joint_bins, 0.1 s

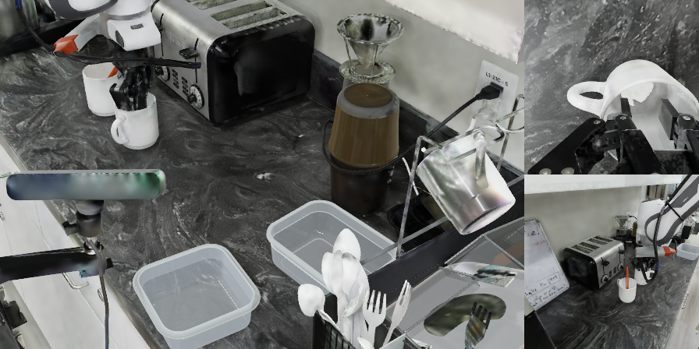R joints 15 14 -13 -129 5 143 48, 540 16 63, 0 0 -100, 78 63 0, 33. Camera 91 -1063 761, 45 66 -59, 83 -56 0

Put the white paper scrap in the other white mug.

129 123 127 129 126 122 130 96
